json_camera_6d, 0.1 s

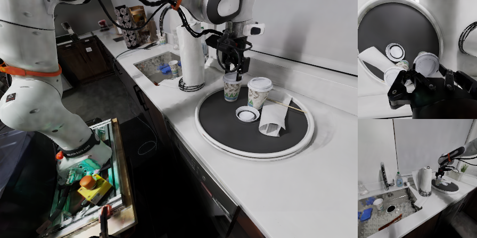R 240 -190 645, 16 72 68, -37 -59 72, 76. Camera 477, -15 -72 -68
{"arm": {"position": [0.240, -0.190, 0.645], "rotation": [-0.917, 0.361, -0.170, -0.367, -0.595, 0.715], "gripper": 0.076}}

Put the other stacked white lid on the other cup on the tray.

{"arm": {"position": [0.244, -0.190, 0.647], "rotation": [-0.917, 0.361, -0.171, -0.368, -0.595, 0.715], "gripper": 0.088}}
